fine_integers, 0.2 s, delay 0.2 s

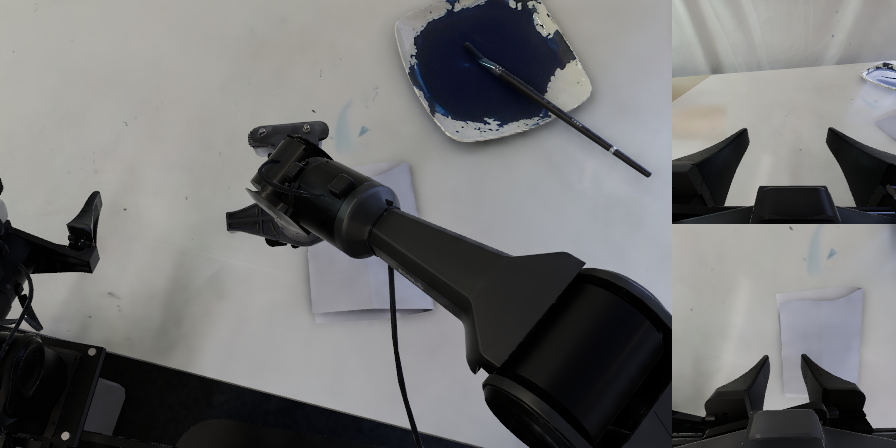R 235 41 68, 19 4 -98, 31 -95 2, 40. L 174 311 149, 91 11 -40, 7 -99 -9, 100. Camera -3 -48 723, 35 8 -93, 23 -97 0
23472,4101,6797,-30799,-4889,-3090,3992,17417,31071,14882,-25348,-190,-16484,9980

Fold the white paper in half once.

23262,4092,11808,-30727,-4922,-3000,4028,17420,31069,14889,-25347,-191,-16488,9980
